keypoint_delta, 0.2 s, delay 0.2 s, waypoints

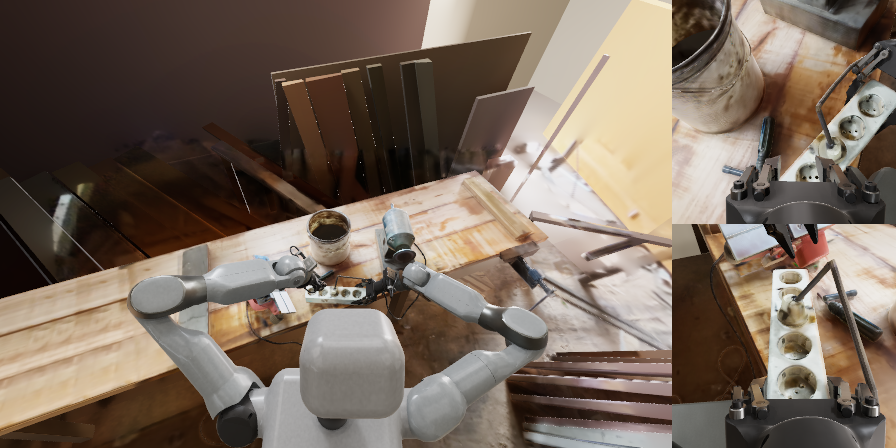R 53 1094 526, -74 67 5, 6 -1 100, 62. L -74 995 545, 30 87 39, 63 12 -76, 41. Camera 1144, -1 76 65, 100 2 0

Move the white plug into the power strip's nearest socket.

R465522518504498529494498448 L498527489505502478492515480
